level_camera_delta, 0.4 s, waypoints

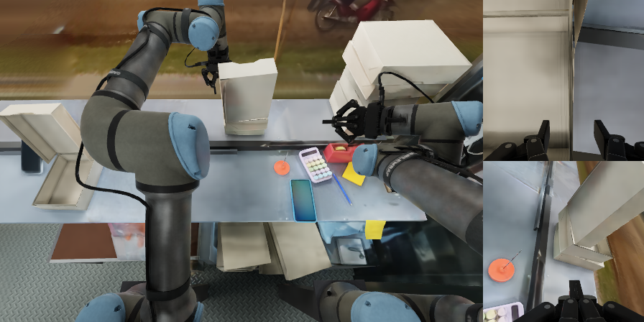R 269 510 433, -71 54 45, 0 -64 77, 0. L -85 591 672, 2 99 -13, -99 0 -13, 55. Camera 737, -1 87 49, 100 1 0

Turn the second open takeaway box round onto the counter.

R500500500500500500501 L500544501500499500476
